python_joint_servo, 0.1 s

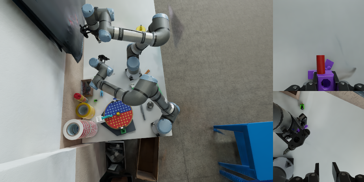R joints -113 -60 -103 -106 91 -27, 201 -531 390, 3 0 -100, 8 -100 0, 26. L joints -146 -130 -74 -63 75 76, 251 -429 86, -19 -19 -96, -74 68 1, 27. Camera 219 244 1429, -11 -24 -96, -91 42 0
right.servo_j([-1.964, -1.049, -1.791, -1.843, 1.580, -0.477])
right.gripper.move(0.026)
left.servo_j([-2.549, -2.275, -1.283, -1.099, 1.305, 1.322])
left.gripper.move(0.027)

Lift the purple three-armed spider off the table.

right.servo_j([-1.918, -1.012, -1.823, -1.819, 1.606, -0.532])
left.servo_j([-2.544, -2.243, -1.269, -1.153, 1.305, 1.310])
left.gripper.move(0.000)
